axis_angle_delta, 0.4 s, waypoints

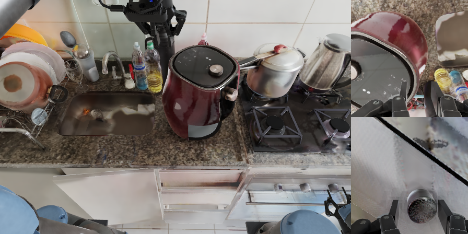R 249 -680 -164, 100 -2 0, 1 81 -58, 50. L 433 37 429, 22 -10 -97, 17 98 -6, 31. Camera -110 -5 751, 64 1 -77, 1 -100 -1

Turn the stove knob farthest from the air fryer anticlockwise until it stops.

right position: 0.0 0.0 0.0; rotation: 0.52 -0.67 0.52 0.1; gripper: 5.0
left position: 0.5 -12.4 -1.6; rotation: 0.41 0.91 -0.07 13.2; gripper: 5.8
